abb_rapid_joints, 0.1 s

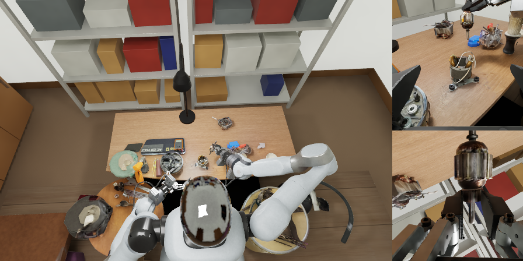R joints 38 39 -112 121 -56 -35 -23, 503 -108 337, 77 38 -52, -11 87 48, 20. L joints 100 -52 -24 -124 -20 -3 20, 343 81 328, 68 -70 -21, -72 -70 0, 98. Camera -100 24 1556, 50 -2 -86, -5 -100 -1
T_ROB_R: MoveAbsJ [37.8,38.7,-112.5,121.5,-56.2,-34.7,-23.5], vmax, fine, tool0;
T_ROB_R: g_MoveTo 20.3;
T_ROB_L: MoveAbsJ [100.0,-51.9,-24.4,-124.1,-19.7,-3.2,20.5], vmax, fine, tool0;
T_ROB_L: g_MoveTo 97.9;

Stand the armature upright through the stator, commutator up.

T_ROB_R: MoveAbsJ [35.1,37.4,-113.8,121.4,-71.6,-35.7,-24.6], vmax, fine, tool0;
T_ROB_R: g_MoveTo 0.0;
T_ROB_L: g_MoveTo 98.0;
